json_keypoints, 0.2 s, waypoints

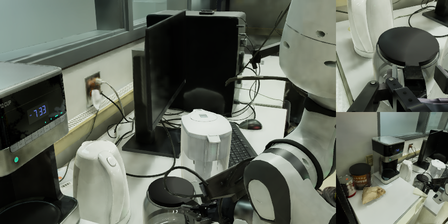R 465 -119 29, 67 -63 -39, -68 -74 2, 57. Camera 427 524 522, 15 -92 -38, -99 -16 0
{"arm": {"points": [384.8, -43.1, 75.9, 491.3, -90.4, 28.1, 439.2, -146.9, 29.8]}}

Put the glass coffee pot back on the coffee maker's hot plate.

{"arm": {"points": [393.4, -46.6, 52.3, 502.1, -94.8, 10.7, 450.1, -151.3, 11.1]}}
